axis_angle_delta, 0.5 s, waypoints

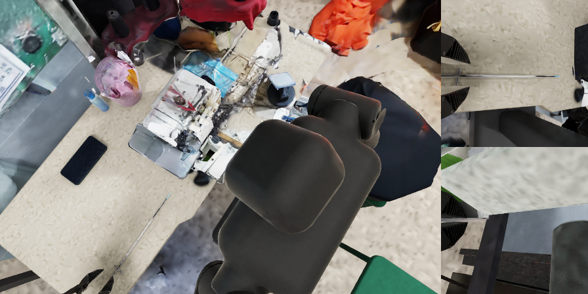R 286 -87 -246, 81 41 -42, 43 -90 -5, 4. L 275 438 85, 2 -63 -78, -100 -2 -1, 29. Camera 108 105 982, 12 -18 -98, -82 -57 0

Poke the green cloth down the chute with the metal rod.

right position: -0.2 -0.2 -0.1; rotation: -0.21 0.35 -0.91 0.4; gripper: 0.0
left position: -0.1 0.0 0.0; rotation: -0.52 0.85 -0.11 0.2; gripper: 3.0
